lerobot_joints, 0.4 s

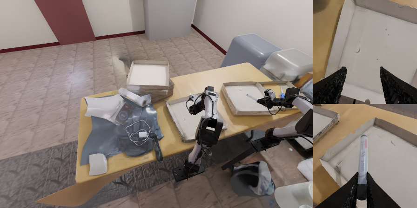R joints -44 67 45 -40 -43 -56, 269 -406 153, 72 26 -65, 38 -92 5, 15. L joints -36 102 91 -66 -18 -51, 340 135 160, 35 14 -93, 29 -96 -3, 64. Camera -122 567 950, 60 -18 -78, -30 -95 0
{"right_j1.pos": -43.6, "right_j2.pos": 67.3, "right_j3.pos": 45.3, "right_j4.pos": -40.1, "right_j5.pos": -43.3, "right_j6.pos": -56.5, "right_grip.pos": 16, "left_j1.pos": -35.5, "left_j2.pos": 102.4, "left_j3.pos": 90.9, "left_j4.pos": -66.0, "left_j5.pos": -18.5, "left_j6.pos": -50.7, "left_grip.pos": 68}

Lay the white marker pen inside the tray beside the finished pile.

{"right_j1.pos": -53.2, "right_j2.pos": 79.8, "right_j3.pos": 55.5, "right_j4.pos": -45.4, "right_j5.pos": -48.6, "right_j6.pos": -63.4, "right_grip.pos": 0, "left_j1.pos": -29.9, "left_j2.pos": 96.2, "left_j3.pos": 86.3, "left_j4.pos": -55.7, "left_j5.pos": -18.9, "left_j6.pos": -34.9, "left_grip.pos": 68}
